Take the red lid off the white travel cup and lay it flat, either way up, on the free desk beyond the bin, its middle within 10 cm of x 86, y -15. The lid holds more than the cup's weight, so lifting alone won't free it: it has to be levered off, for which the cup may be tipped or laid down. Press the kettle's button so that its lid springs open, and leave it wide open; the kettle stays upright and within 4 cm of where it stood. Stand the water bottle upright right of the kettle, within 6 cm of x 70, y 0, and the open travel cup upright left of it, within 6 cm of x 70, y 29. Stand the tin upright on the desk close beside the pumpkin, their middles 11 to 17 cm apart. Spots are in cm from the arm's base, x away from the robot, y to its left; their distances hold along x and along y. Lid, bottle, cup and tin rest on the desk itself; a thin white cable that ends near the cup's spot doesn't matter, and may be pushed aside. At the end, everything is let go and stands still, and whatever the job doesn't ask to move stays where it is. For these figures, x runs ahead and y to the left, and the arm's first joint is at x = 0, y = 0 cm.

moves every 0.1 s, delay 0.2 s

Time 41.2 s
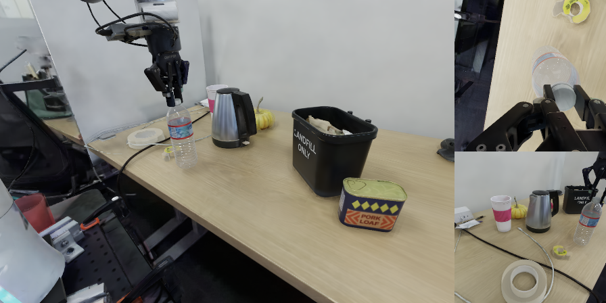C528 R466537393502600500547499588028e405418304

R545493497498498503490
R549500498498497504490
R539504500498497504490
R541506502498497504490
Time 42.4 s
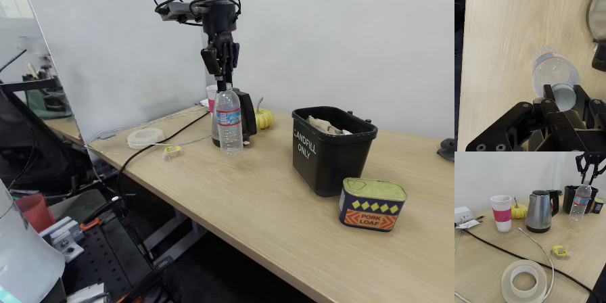C528 R502531391503600501549497587028e420419313

R543507512498497503490
R547507516498497503490
R539507513498497503490
R539508517497496503490
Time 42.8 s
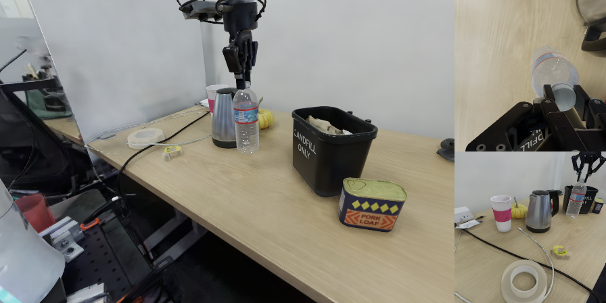C528 R511531393503600502550497587028e426421318

R539508522497496504490
R542508528497496503490
R536508523498497503490
R537511525498497503490
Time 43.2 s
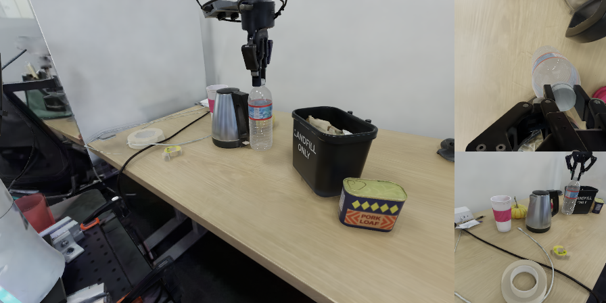C528 R521530398503600501549498587028e434424323

R536513527498497503490
R537513529498497503490
R530512524498497503490
R524520519497497503490
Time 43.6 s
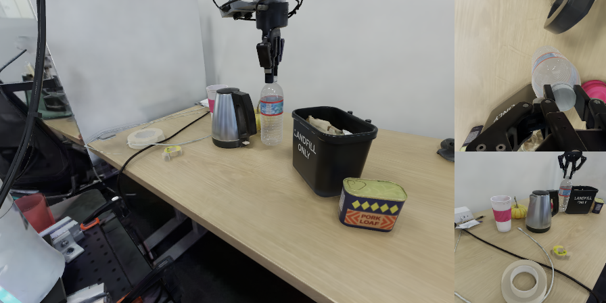C528 R531531407503600502549497587028e442429330

R518525514497497503490
R514528510497497503490
R510526508498497503490
R507524505498497502490
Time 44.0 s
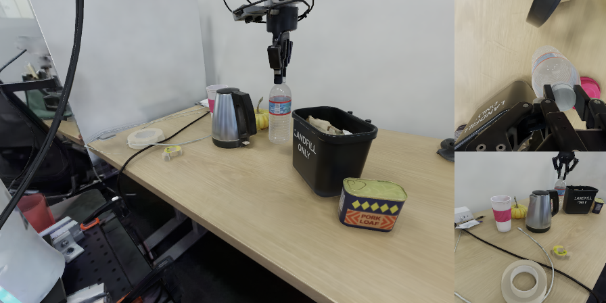C528 R537533411502600501549498587028e447434334

R505521504498497502490
R504520503499497501490
R504519503499497501490
R504519503499497501490
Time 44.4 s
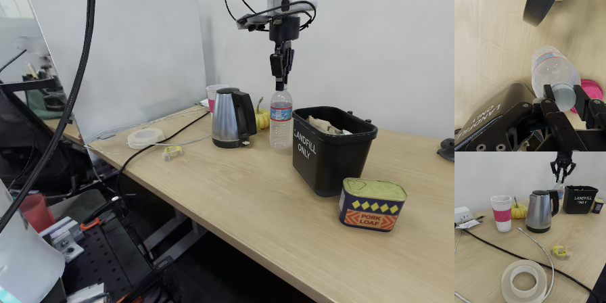C528 R538538412501600500550499587028e450436337

R504520503499497501490
R504518503499497500490
R504516503499497500490
R504513503499497500490
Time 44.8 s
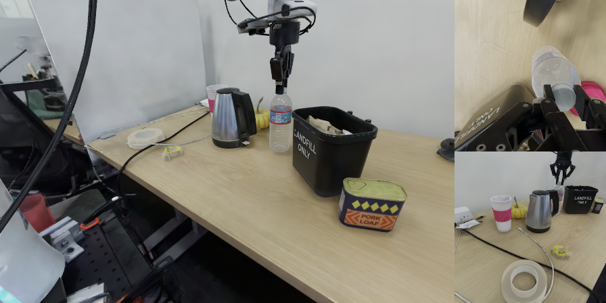C528 R538540412500600500550500587028e451437337

R504511502499497500490
R504510501499497500490
R504510501499497500490
R504510501499497500490
R504508501
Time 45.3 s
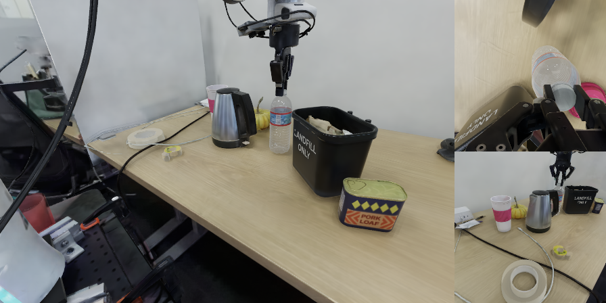C528 R538542412500600500549500587028e451438338

R503504501
R500503500
R499503499
R498503499
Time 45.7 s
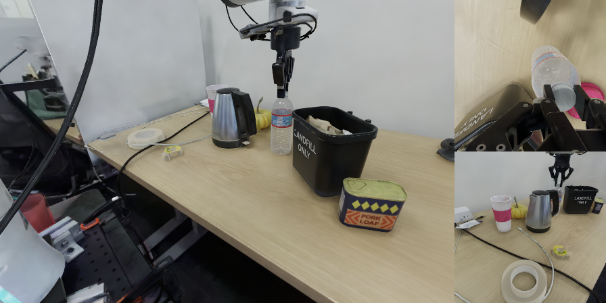C528 R539543413501600499547500588028e452439339

R498503498
R498503499
R498503499
R498503499
R498503499
R498503499
R498503499
R498503499
R498503499500500501533
R498503499500500501533
R498503499500500501533
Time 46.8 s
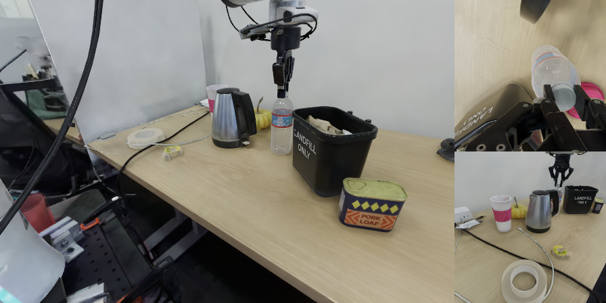C528 R539543413501600499547500588028e452439339

R498500499500500501523
R499496500501500500514
R500493501501500500505
R500493501
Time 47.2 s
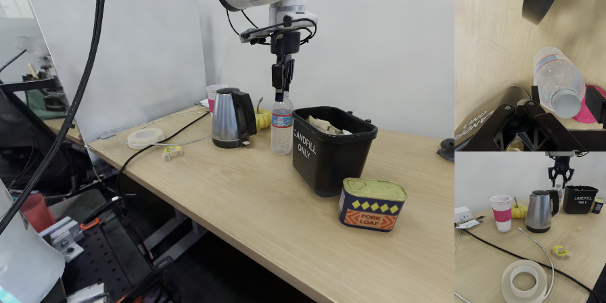C528 R539546413500600498547502588060e453440340

R500494500
R499495499
R498496499
R498498498
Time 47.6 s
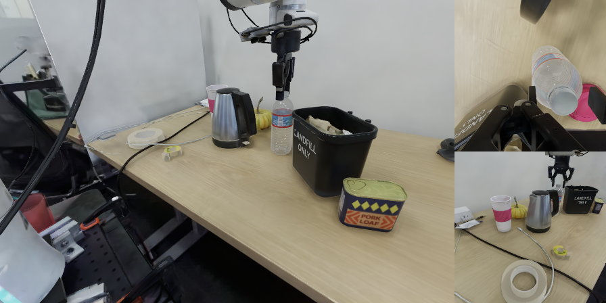C528 R539545413501600499547501588060e453439339

R497500498
R497501499
R498488499
R498474499
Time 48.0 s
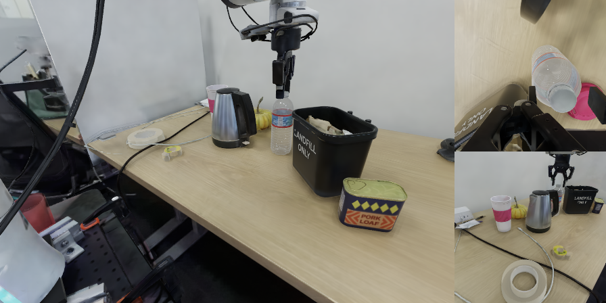C528 R539544413500600499547501588060e452439339

R504468487501500501516
R510466476502499502516
R514472469502498503513
R517485462502498504500
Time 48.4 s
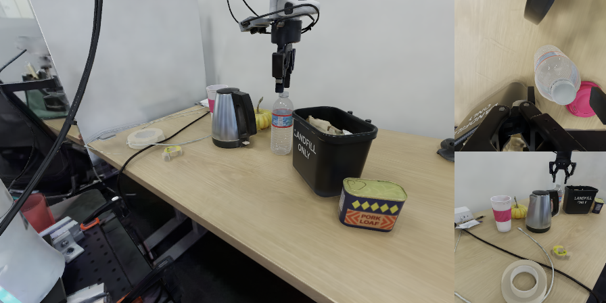C528 R539538411499600499547501589068e451437337

R517496460501497504500
R517504459501497504500
R512507469501498503500
R512507468501498503500
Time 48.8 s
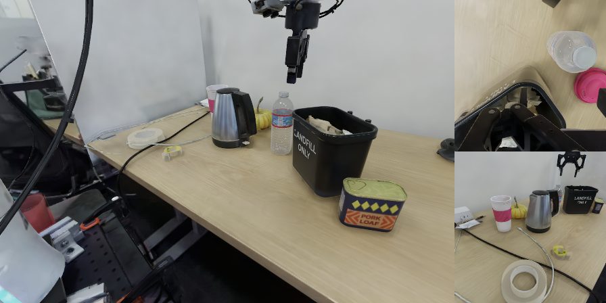C528 R545532398495600501544501590076e452435332

R512508466501498504500
R514508461502497504500
R512507468502498503500
R513508466502498503500
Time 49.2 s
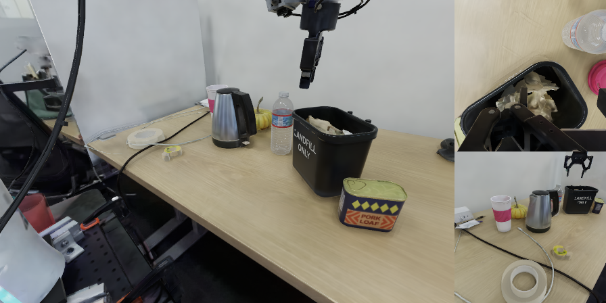C528 R549533387491600503542501591076e454435329

R513508465501498504500
R515509461501497504500
R514509469501498503500
R516509469501498503500
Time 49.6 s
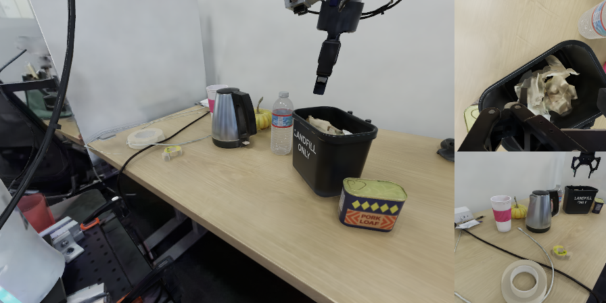C528 R552534377488599504540501592076e455435326

R518510468501498504500
R520510463501497504500
R520509471501498503500
R522509469501498503500
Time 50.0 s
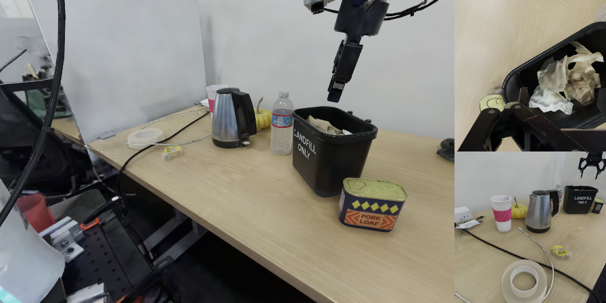C528 R555535366484599505537501593076e457435323

R523509468501498504500
R525510464501497504500
R523509471501498503500
R525510470501498503500
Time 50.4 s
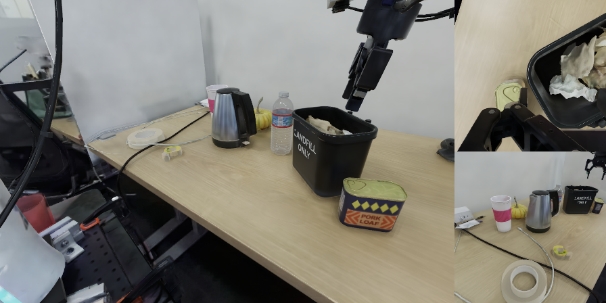C528 R559536355480598507535501594076e461437320

R525510468501498504500
R527510463501497504500
R524510470500498503500
R525512468500498503500
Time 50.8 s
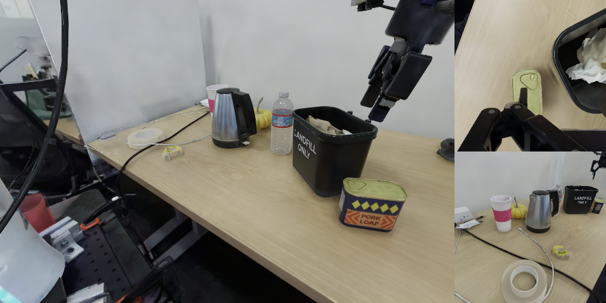C528 R563537343475597508532500595076e466440317

R525513467500498504500
R527514463501497505500
R525513470501498504500
R524526479501498503500
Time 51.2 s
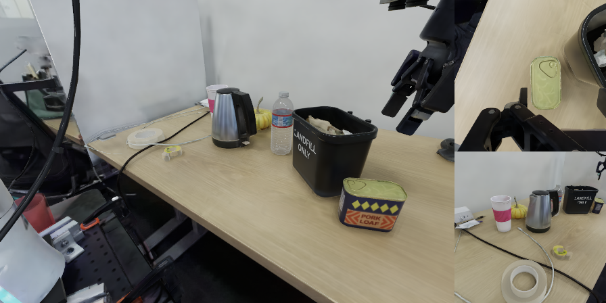C528 R567538332471595509530500596076e471445314

R522538488
R519546493499498502500
R516538497
R514534503
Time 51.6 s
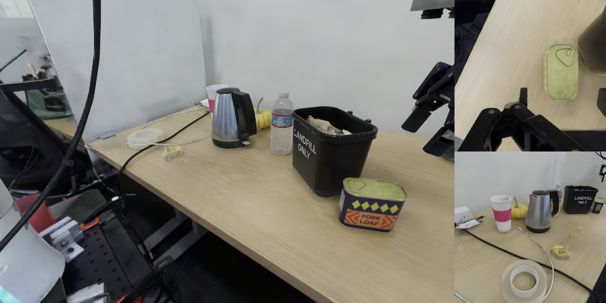C528 R571543326468594510528499596076e476451312

R513528507
R512525510
R511524512
R511522512
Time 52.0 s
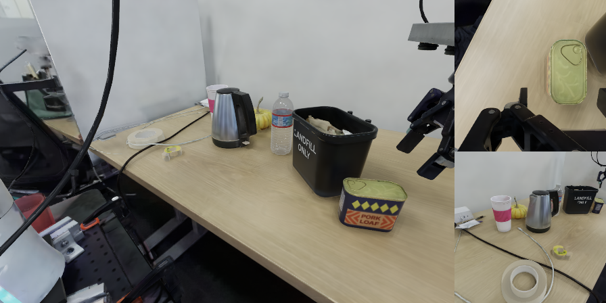C528 R571552326465593510526500596076e480456312

R510521510
R510520508
R509519507499502498500
R509519507499502498500
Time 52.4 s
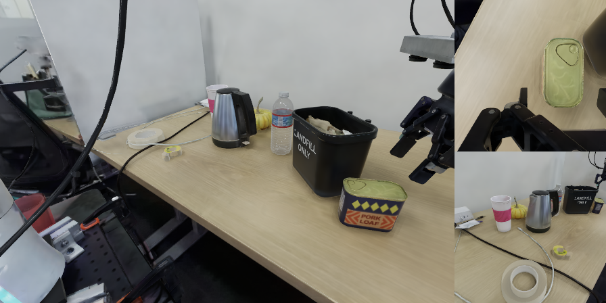C528 R571556329465593509525500597076e481458314

R509519508499502498500
R509516507498502498500
R509514505498502498500
R509512504498502497500
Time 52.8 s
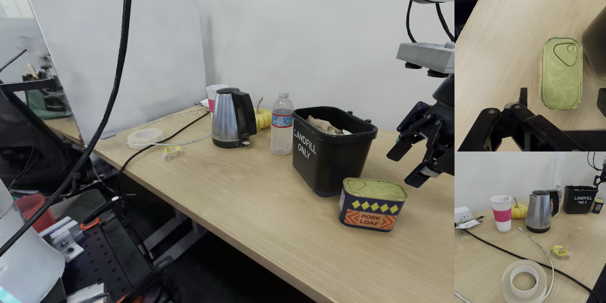C528 R571558331465593510525499597076e481459314

R510510503498503497500
R510510503498503497500
R509510503498503498500
R507509502498502498500
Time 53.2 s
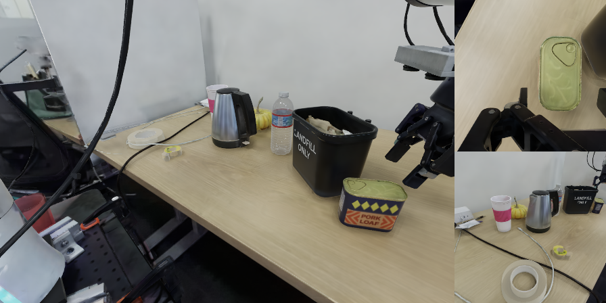C528 R572559331466593510525499597076e481459314

R505507502
R504503501
R502500499
R502498498
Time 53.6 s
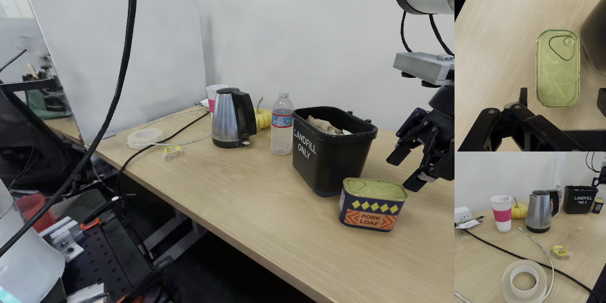C528 R573562332467594510527500596076e482460315

R501498498
R500499497
R499500497
R499500497
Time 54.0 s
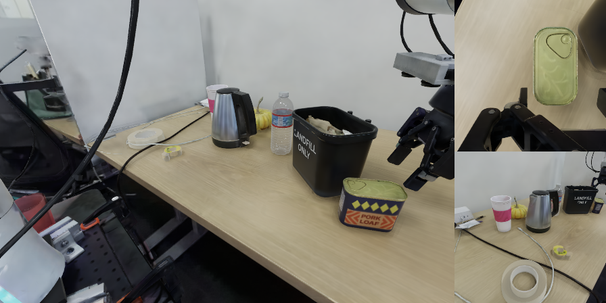C528 R574561332468594510527500596076e482460315

R499500498
R499500498
hold
hold
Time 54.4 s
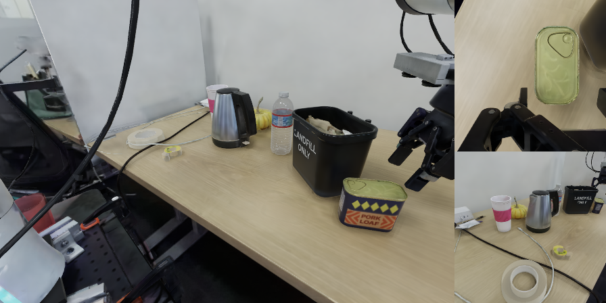C528 R574561332468594509527500596076e482460315

hold
R496507501
R493515502
R490522502
R489524503501499500500
R489523503
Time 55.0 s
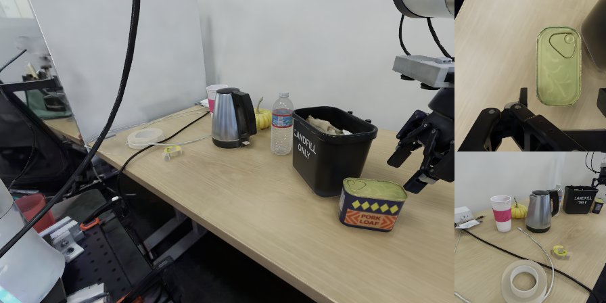C528 R573563332467594508527501596076e482461315

R491515502
R492512502
R493509501
R493509501
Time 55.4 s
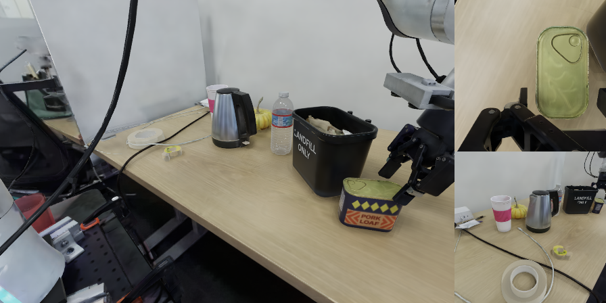C528 R571569332466594508527501596076e483462315

R492510501501498499500
R492511502
R492511502
R493509501
